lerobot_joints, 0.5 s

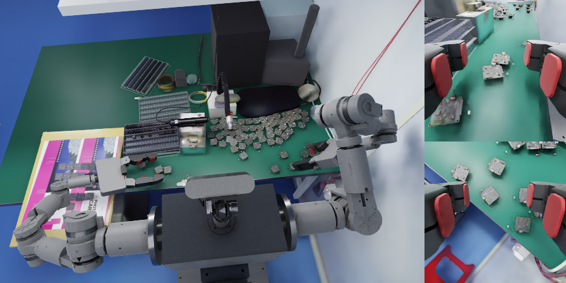R joints 30 96 22 108 -96 -83 45, 368 -462 110, 33 27 -90, 63 -78 -1, 106. L joints 53 31 -11 -55 10 -70 -49, 423 282 60, 25 -91 -33, -97 -24 -6, 106. Camera -160 24 1284, 50 -3 -87, -10 -99 -2
{"right_j1.pos": 30.2, "right_j2.pos": 96.5, "right_j3.pos": 22.4, "right_j4.pos": 108.4, "right_j5.pos": -96.0, "right_j6.pos": -82.6, "right_j7.pos": 44.8, "right_grip.pos": 100, "left_j1.pos": 52.8, "left_j2.pos": 31.2, "left_j3.pos": -11.4, "left_j4.pos": -55.1, "left_j5.pos": 9.8, "left_j6.pos": -69.9, "left_j7.pos": -48.9, "left_grip.pos": 100}

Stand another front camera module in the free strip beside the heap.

{"right_j1.pos": 30.2, "right_j2.pos": 96.5, "right_j3.pos": 22.4, "right_j4.pos": 108.4, "right_j5.pos": -96.0, "right_j6.pos": -82.6, "right_j7.pos": 44.8, "right_grip.pos": 100, "left_j1.pos": 53.5, "left_j2.pos": 30.6, "left_j3.pos": -11.7, "left_j4.pos": -57.6, "left_j5.pos": 10.6, "left_j6.pos": -66.3, "left_j7.pos": -49.6, "left_grip.pos": 100}
